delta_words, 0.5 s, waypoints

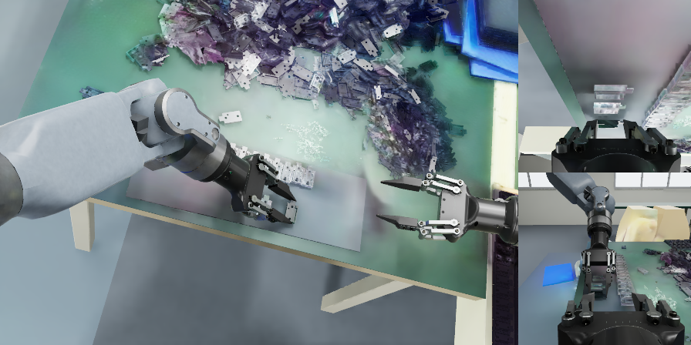R 396 769 278, -92 34 20, 21 0 98, 53. L 269 853 277, 80 57 -17, 21 0 98, 36. Camera 864, 23 90 36, 97 -25 0

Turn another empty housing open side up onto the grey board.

R left 8 down 2 away 4 tipaway 4 ccw 1 tipright 3 open 1 L down 1 near 1 tipaway 0 open 18
